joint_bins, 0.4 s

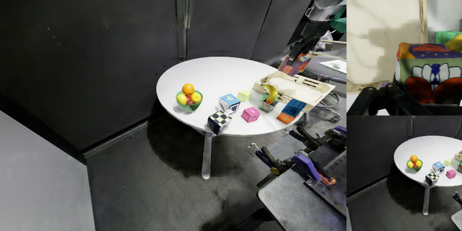R joints -19 17 -10 -122 2 141 -30, 509 -279 207, 1 -3 -100, -1 100 -3, 75. Camera 221 511 487, 66 -25 -71, -43 -90 -8

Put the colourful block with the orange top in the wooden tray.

103 173 129 163 137 137 100 99
